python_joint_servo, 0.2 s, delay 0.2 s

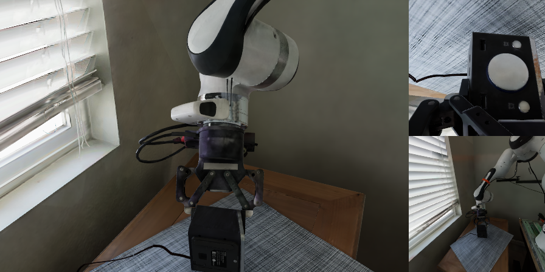R joints -70 45 38 -128 -2 135 -135, 398 -102 93, -18 60 -78, -96 -26 2, 75. Camera 255 336 513, 31 -82 -48, -94 -35 0
arm.servo_j([-1.214, 0.786, 0.666, -2.225, -0.041, 2.349, -2.350])
arm.gripper.move(0.075)

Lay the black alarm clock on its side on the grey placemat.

arm.servo_j([-1.237, 0.837, 0.688, -2.203, -0.017, 2.270, -2.398])
arm.gripper.move(0.035)
